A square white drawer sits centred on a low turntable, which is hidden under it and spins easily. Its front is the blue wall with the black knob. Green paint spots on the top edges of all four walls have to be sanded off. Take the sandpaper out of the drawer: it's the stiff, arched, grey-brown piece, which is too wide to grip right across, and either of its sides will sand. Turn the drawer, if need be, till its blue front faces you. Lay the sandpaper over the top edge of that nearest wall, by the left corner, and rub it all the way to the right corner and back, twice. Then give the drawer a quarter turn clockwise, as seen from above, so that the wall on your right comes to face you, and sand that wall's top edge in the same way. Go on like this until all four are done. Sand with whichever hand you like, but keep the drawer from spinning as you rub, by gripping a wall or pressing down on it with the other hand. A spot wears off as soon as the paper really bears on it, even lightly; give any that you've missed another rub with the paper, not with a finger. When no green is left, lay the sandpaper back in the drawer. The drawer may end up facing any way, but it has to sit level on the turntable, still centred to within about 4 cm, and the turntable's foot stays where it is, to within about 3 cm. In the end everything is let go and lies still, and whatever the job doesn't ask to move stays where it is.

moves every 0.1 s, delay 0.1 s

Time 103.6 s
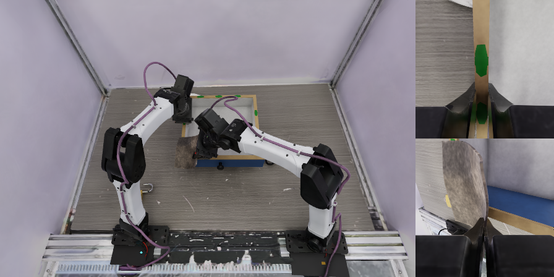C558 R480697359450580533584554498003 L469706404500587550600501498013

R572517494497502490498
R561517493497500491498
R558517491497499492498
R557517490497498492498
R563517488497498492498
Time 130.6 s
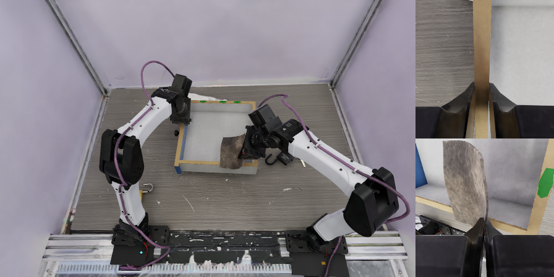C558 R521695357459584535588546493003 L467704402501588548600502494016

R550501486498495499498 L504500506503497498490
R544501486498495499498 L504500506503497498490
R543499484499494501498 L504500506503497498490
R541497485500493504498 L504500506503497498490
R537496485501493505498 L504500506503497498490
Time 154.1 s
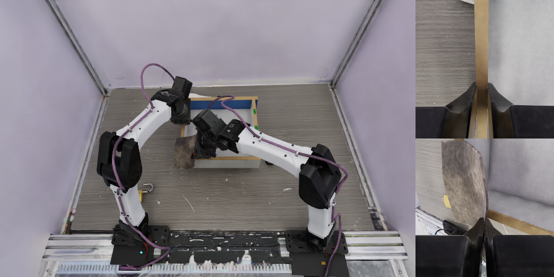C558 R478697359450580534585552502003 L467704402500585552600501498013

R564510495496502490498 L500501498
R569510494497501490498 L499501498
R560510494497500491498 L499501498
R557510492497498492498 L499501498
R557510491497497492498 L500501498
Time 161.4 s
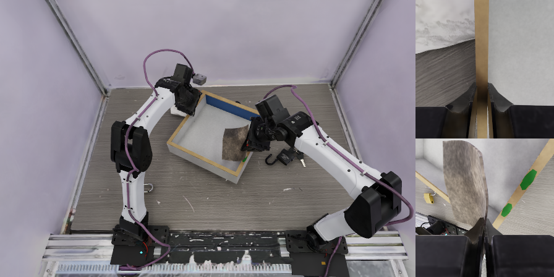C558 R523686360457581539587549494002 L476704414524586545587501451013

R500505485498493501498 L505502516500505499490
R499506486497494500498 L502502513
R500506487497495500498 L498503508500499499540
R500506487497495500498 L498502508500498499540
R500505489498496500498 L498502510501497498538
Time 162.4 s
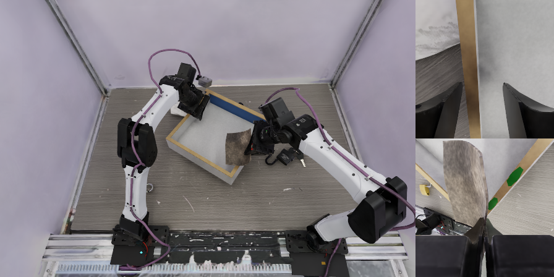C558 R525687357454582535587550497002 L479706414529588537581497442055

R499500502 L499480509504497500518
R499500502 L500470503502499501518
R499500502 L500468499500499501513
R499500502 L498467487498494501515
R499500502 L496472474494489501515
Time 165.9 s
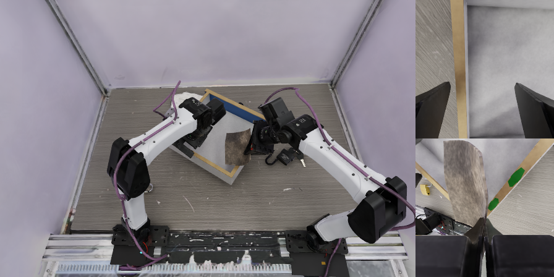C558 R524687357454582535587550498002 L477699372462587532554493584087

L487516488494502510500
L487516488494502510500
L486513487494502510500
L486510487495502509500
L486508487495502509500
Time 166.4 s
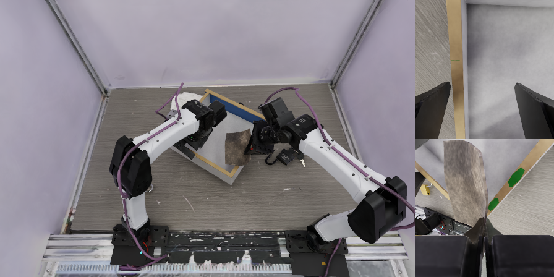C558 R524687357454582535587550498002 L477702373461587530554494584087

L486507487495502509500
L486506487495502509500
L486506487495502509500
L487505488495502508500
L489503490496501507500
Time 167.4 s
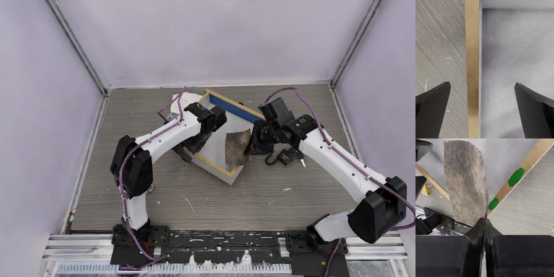C558 R524687357454582535587550498002 L474704369455585527555503584087

hold
hold
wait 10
L501499501500500499460
L501499501500500499460
L501499500500500499460
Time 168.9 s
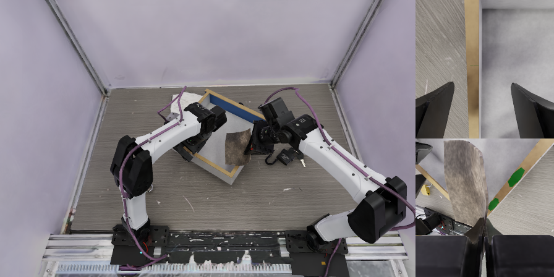C558 R524687357454582535587550498002 L474704369455585527555503583063

L502499500500500499460
L501499500500500499460
L502499501501499499472
L505499504502499498487
L505500504502499498487
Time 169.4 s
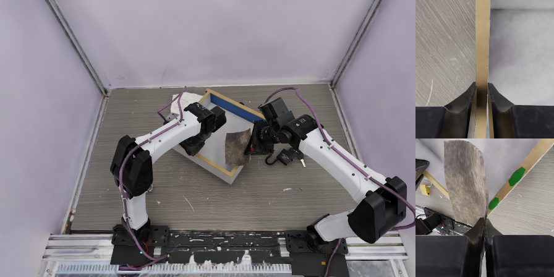C558 R524687357454582535587550498002 L473704368453585525555506583014

L504499504502499498487
L501500508502507498490
L499499511502514498490
L495500517502522498490
L493500521501528498490
L492500525500532498490
L492500527499534499490
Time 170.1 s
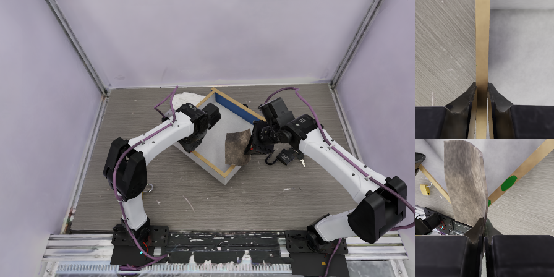C558 R524687357454582535587550498002 L470704373459585534567503574014

L493500529499535499490
L495500529498535499490
L497500530498536499490
L499500529498536499490
R485500501 L501501527498534499490
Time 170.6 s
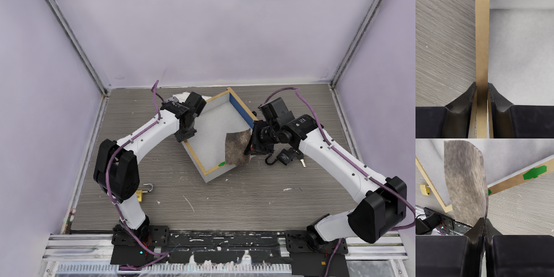C558 R524687357454582535587550498002 L466704385473585546588502547013

R470500501 L503501524498533500490
R464500502 L504502519498528500490
R458500503 L507502520497526500490
R459499506 L509502522497525500490
R455498507501503500498 L510501524497525501490
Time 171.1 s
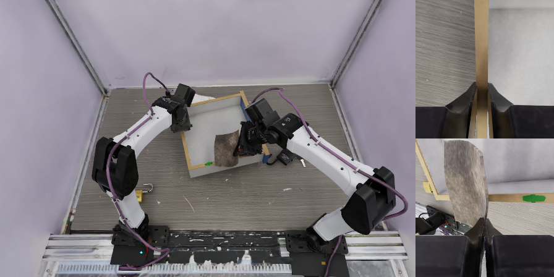C558 R513688356453582532587550500002 L465704395488585551598501521013

R464498506501503500498 L509502518498521500490
R465499506501504500498 L510503513498517500490
R468500506501504500498 L509504509498513499490
R466499505501504500498 L509503508498510500490
R469501503501503500498 L507503507498508500490
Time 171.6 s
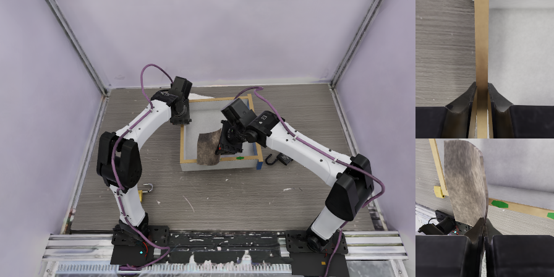C558 R498687357453582533587550500002 L466703402497585552600501504013

R476501503501503499498 L507503505498507499490
R483503504502503500498 L507504502497506499490
R487504504502503501498 L506504499497505499490
R490507502502502502498 L506504498498504499490
R490508502502502502498 L506504497497504499490
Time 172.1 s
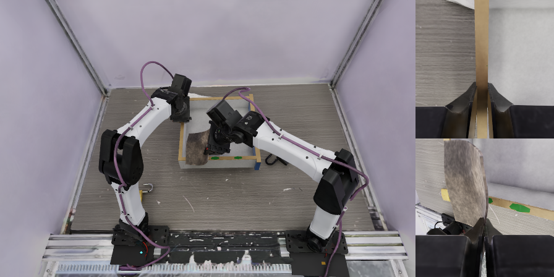C558 R489687358453581534586551499002 L466703405498585552600502500013

R490510502502501502498 L506504497497504499490
R491514500 L505504497498503499490
R492518499501501500498 L505504496498503500490
R495518499 L504504496498502500490
R497517498 L504503496
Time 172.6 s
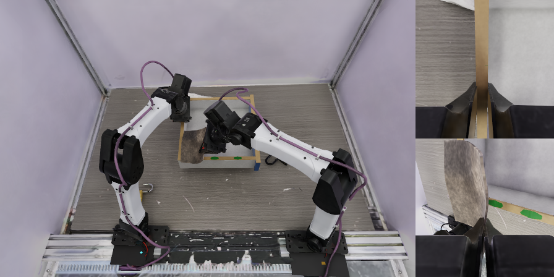C558 R485687359449578536584554501002 L467704405500585552600501498013

R499514499 L502502497
R501513499 L500502498
R501514498 L499502498
R502514498 L499501498
R502512498 L499501498
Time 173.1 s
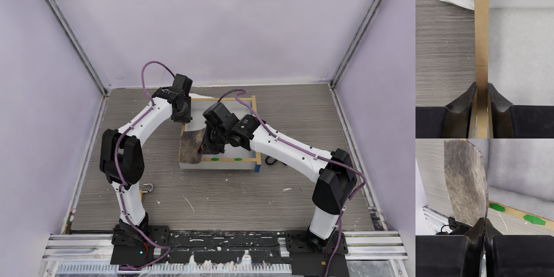C558 R485688359449578537584555501002 L468704404501586552600501497013

R501507499 L499501498
R500503500 L499501498
L499501498
L499501498
L499501498
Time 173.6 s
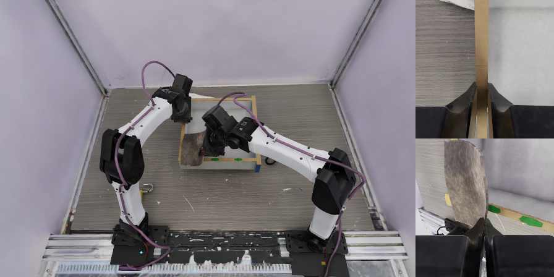C558 R485691359450579537585553500002 L468704404501586551600501497013

L499501498
L499501498
L499501499
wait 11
R501503500
R501506499
R500505499
R499504500
R497502502
R497501502
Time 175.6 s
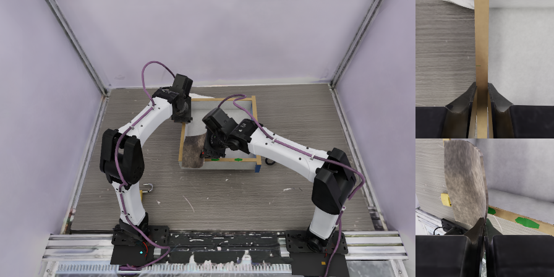C558 R486694358452580536585552499003 L468704404501586551600501497013

R497502501
R497502502
R497502502
R498502502
R497503502
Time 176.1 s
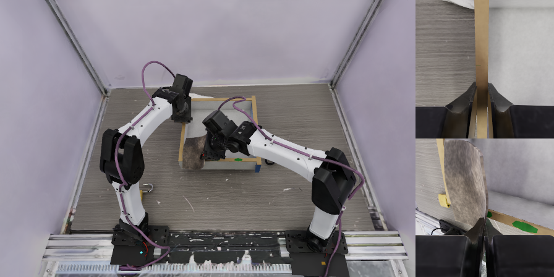C558 R486696358452580536585552499003 L468704404501586551600501497013

R498505501
R500500500500500500498
R500500500500500500498
hold
hold
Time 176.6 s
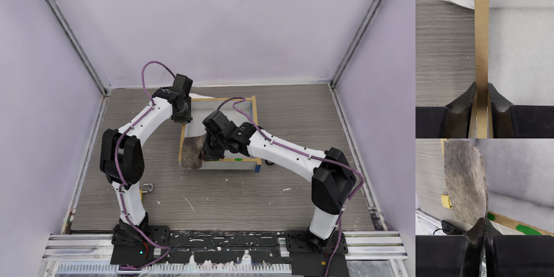C558 R485696358450578537584554500003 L468704404501586551600501497013

R516501499498500496498
R531502498497501492498
R546503497496501488498
R547503495496500488498
R556504494496500489498
R559504493497499491498
R564504492498499492498
R556503492498498493498
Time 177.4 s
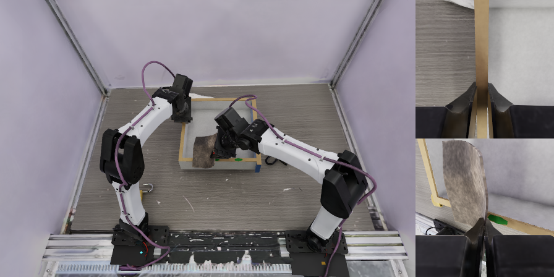C558 R497696359455582536587550497003 L468704404501586551600501497013

R553503491498497494498
R552503490498497495498
R556503489498497495498
R549503490499497495498
R549503490499496495498
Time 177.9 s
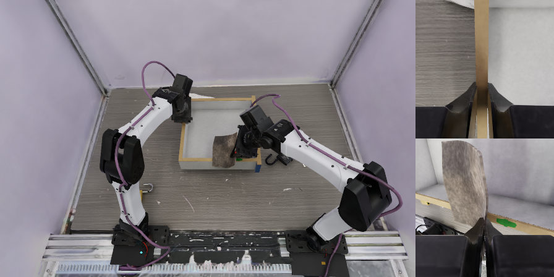C558 R515696359457583536588548495003 L468704404501586551600501497013

R548503489498495496498
R554503489498496496498
R547502489498496496498
R545501487499495498498
R545499486500494500498
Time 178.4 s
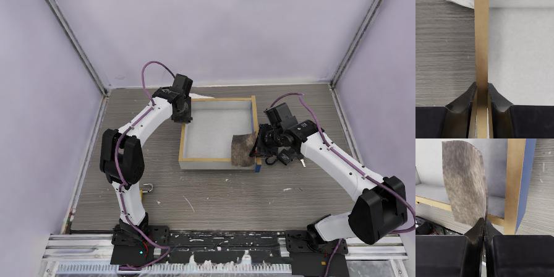C558 R531695359458583537588547494003 L468704404501586551600501497013

R550497487500494503498
R541497487500495502498
R508494488501493504498
R476491489502492506498
R465490490502492507498
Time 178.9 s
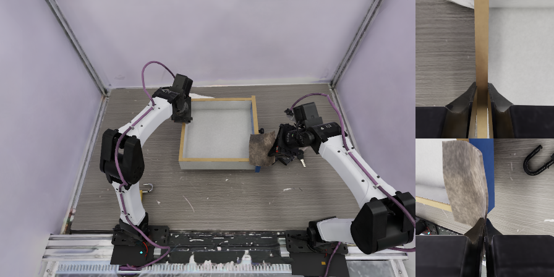C558 R545695358457582537587549494002 L468704404501586551600501497013

R458490495502495507498
R457491501502499506498
R452492504502501504498
R461493507502502503498
R461490512503504503498
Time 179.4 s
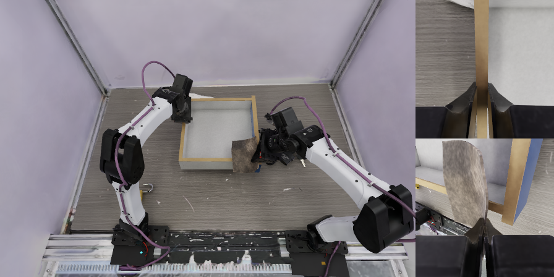C558 R529696353451581532586552502002 L468704404501586551600501497013

R460485516505505503498
R453485516505504503498
R459486514504503503498
R460486515504504503498
R459486515504504503498
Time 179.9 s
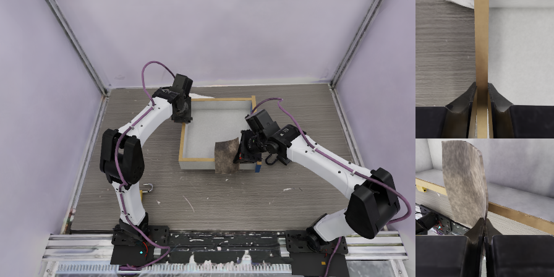C558 R514697354451581532586551501002 L468704404501586551600501497013

R453486513504504503498
R459487512504503503498
R460487512504504503498
R459487513504504503498
R453488513504503503498
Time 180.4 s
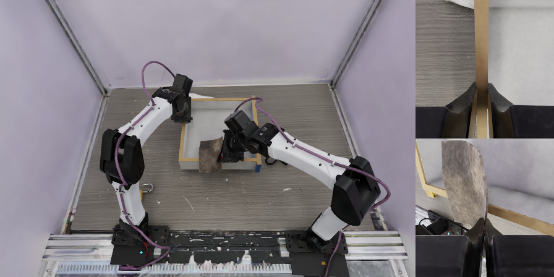C558 R499697355451581533586551501002 L468704404501586551600501497013

R459488511503503503498
R460490510502503500498
R460493510501504497498
R464494509500504496498
R494498505499503495498
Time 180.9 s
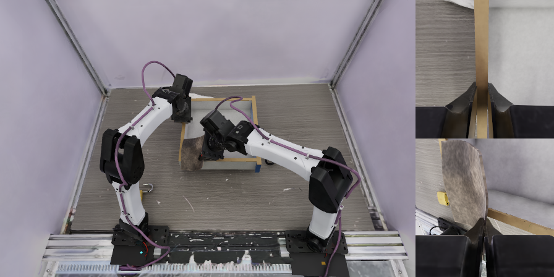C558 R482696357452581534586551502002 L468704404501586551600501497013

R526502501498504493498
R540503501498504492498
R553503499498503492498
R561503499498502492498
R566503498499501493498
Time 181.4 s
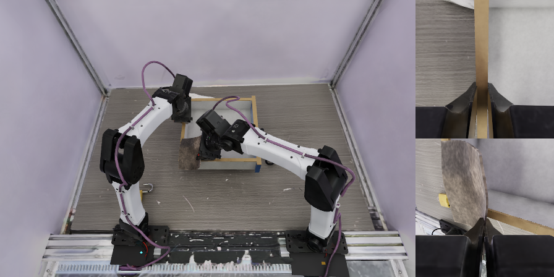C558 R484696357454582534587550499002 L468704404501586551600501497013

R556503497499500493498
R554503496499499494498
R552503494499498495498
R558503493499497495498
R551502493499497495498
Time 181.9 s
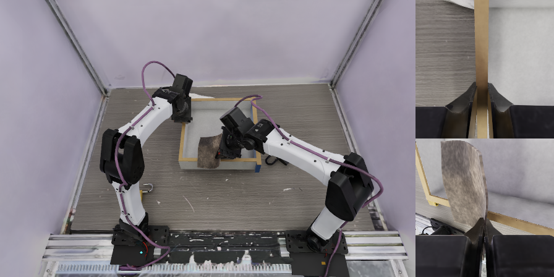C558 R502696358456582535587549496003 L468704404501586551600501497013

R550502493499497495498
R549502491499496495498
R555503490499496496498
R549502490499497496498
R548502489498496496498
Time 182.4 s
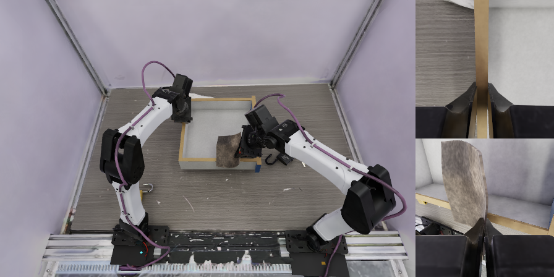C558 R519696359457583536588548495002 L468704404501586551600501497013

R547502489498495496498
R552502489498495497498
R546502488498496497498
R545500487499495499498
R544498486500494501498
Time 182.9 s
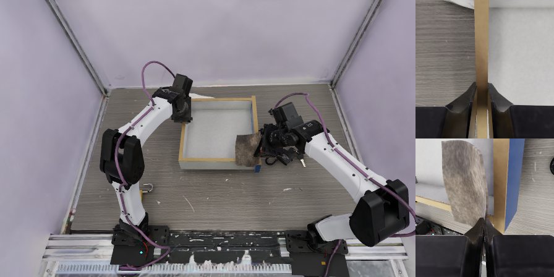C558 R535695359458583537588547494003 L468704404501586551600501497013

R540497487501494503498
R512494488502494504498
R480492489502493505498
R458491491502492506498
R462490496502495506498
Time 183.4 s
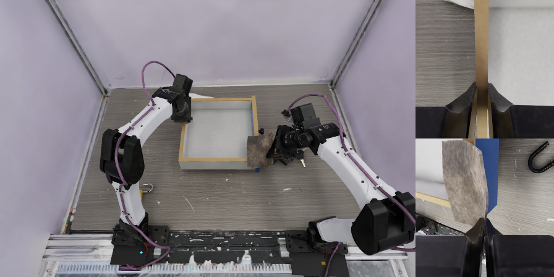C558 R542695356455582536587549497002 L468704404501586551600501497013

R462491503502500505498
R461493508502502504498
R454493509502503503498
R460489511503503503498
R461485515505504503498
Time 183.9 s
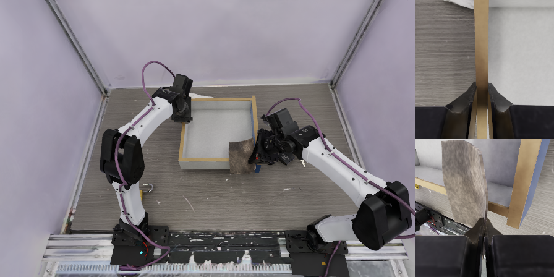C558 R527697353451581531586551501002 L468704404501586551600501497013

R459485516505505503498
R453486515505504503498
R459486514504503503498
R460486514504504503498
R459487514504504503498
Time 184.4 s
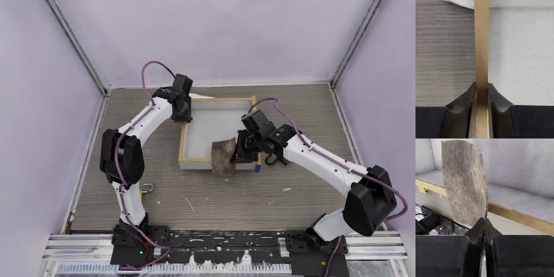C558 R511697354451581532586551502002 L468704404501586551600501497013

R453487513504504503498
R459487512504503503498
R460488512503503503498
R463488512503504503498
R463488511503503503498
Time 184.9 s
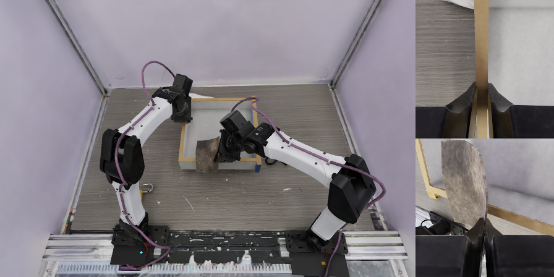C558 R497697355451581533586551501002 L468704404501586551600501497013

R466489509503503503498
R473489509503503502498
R482488509503503502498
R485478509501503499498
R486468508499503496498
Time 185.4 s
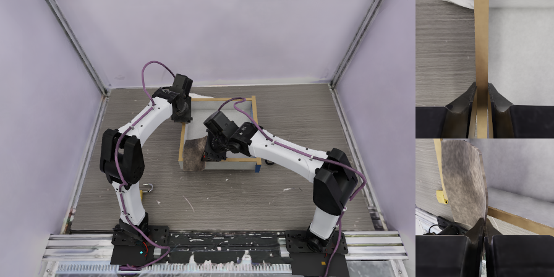C558 R486697356451581534586551501002 L468704404501586551600501497013

R488469507500502496498
R496479502500502497498
R506495496498502496498
R508499498498502497498
R504496500
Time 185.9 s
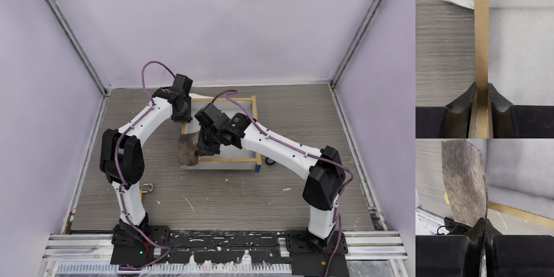C558 R482690358454582534587549500002 L468704404501586551600501497013

R502494501
R501494502
R500493502
R499493503
R499495502
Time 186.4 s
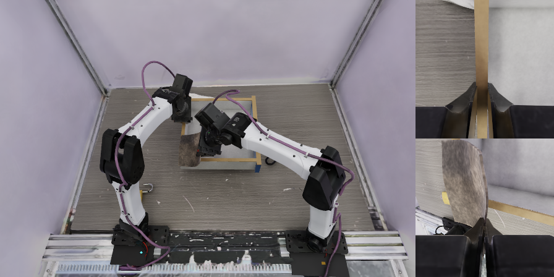C558 R483690358455583534588548498002 L468704404501586551600501497013

R500497501
R500498501
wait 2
L500500499500500500540
L500500499500500500540
L500500500500500499538
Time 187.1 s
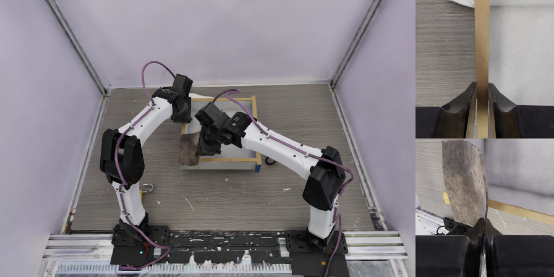C558 R483689358455582534588548498002 L467705403500587549600502496033

L504492509505499497506
L506487513507499496500
L506487513507499496500
L505487512507499497500
L505488510506499497500
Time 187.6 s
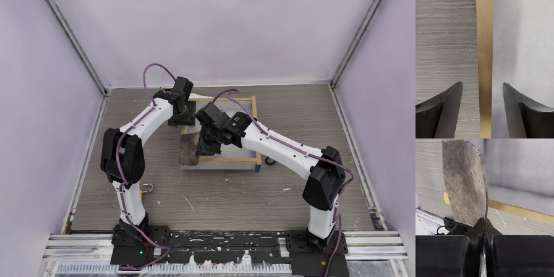C558 R483689358455582534587548498002 L467707401499589546600503496054

L503474508505499497516
L502461505503499498516
L501463503502499499512
R506499510499500501498 L496462494501499500517
R512499520498499502498 L489468483499499501517
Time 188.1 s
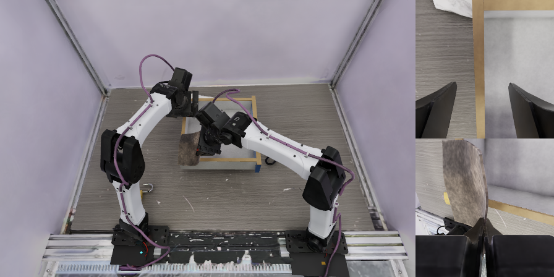C558 R483689358455582535587548498002 L469697407502584554600500496072

R515500525497499503498 L486468478498499502512
R519503531496498503498 L480462473504499501500
R519507531495496503498 L475460468508500500500
R517509529494494503498 L470466464509499500500
R518511530493494503498 L467473464510499501500
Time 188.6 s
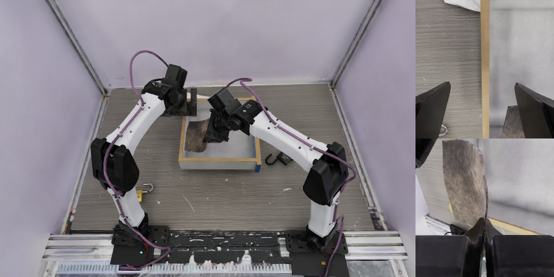C558 R490686371453580536585553494002 L466687399503583556600499496086

R519511529492493503498 L466479470511499501500
R517510527492493504498 L467486473510499502500
R517518525493493504498 L468486475510499503500
R516527523493493504498 L469484476511499502500
R510526512493493503498 L476489483508500503500
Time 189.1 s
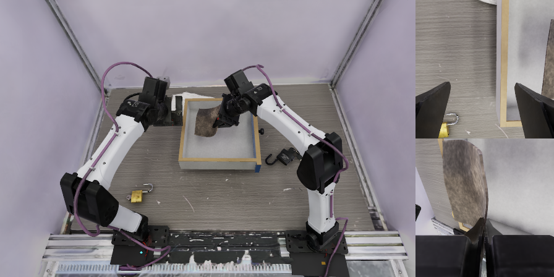C558 R499687386449580533582556491002 L455678386504575566600498496086

R502533506495493502498 L483495491505499503500
R496536500497493503498 L491500500502500503500
R493541497499493503498 L494508502
R495551495498494502498 L494509501499499503500
R495549496498495502498 L494509501498499503500
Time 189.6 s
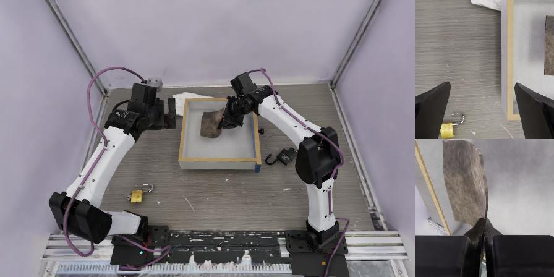C558 R502698389448581528582556490002 L452674382505570571600498495086

R494544498500496503498 L494507501
R494533499500496503498 L495503502
R495525498500496502498 L497503501
R495517498499496502528 L499503501
R496514496499496502528
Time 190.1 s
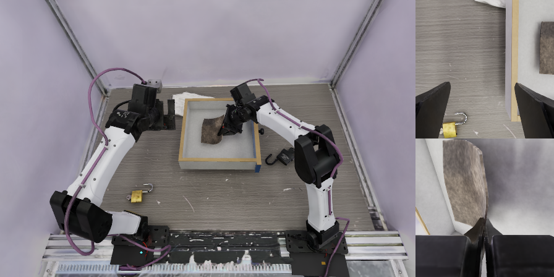C558 R502707390447580528582557491004 L450676383503571570600500496086

R498516494497496501524
R498516493497496501500
R499516493497497500500
R499512494497498500500
R500506497
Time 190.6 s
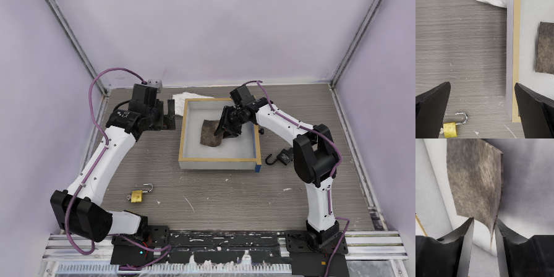C558 R501710389446580526581558492030 L450676383502571570600501496086

R507488496
R515474493
R517461492
R519447490
R517436491
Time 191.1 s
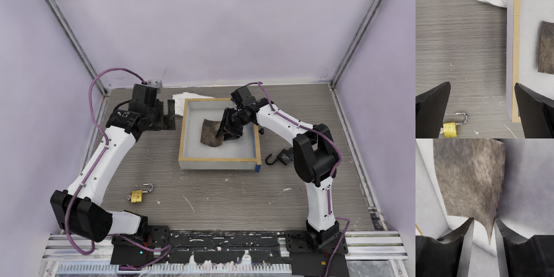C558 R503711387446581523582557492030 L450676383502571570600501496086

R517428491504500501500
R520427488504500502500
R525431484
R522446485
R527453482501500500514
